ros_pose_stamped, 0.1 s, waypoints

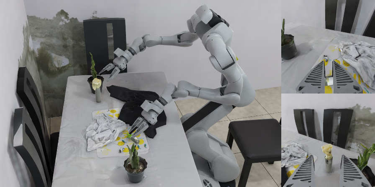R 585 -268 185, 76 46 -47, 52 -86 0, 91. L 436 217 87, 72 34 -61, 43 -90 0, 26. Camera 525 1571 1294, -8 -82 -56, -100 10 0
right_pose: {position: {x: 0.5846, y: -0.2676, z: 0.1849}, orientation: {x: -0.825, y: -0.229, z: -0.498, w: 0.140}}
right_gripper: {position: 0.0912}
left_pose: {position: {x: 0.4358, y: 0.2175, z: 0.0869}, orientation: {x: -0.875, y: -0.197, z: -0.432, w: 0.098}}
left_gripper: {position: 0.0257}

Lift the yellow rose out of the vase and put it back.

finished: true
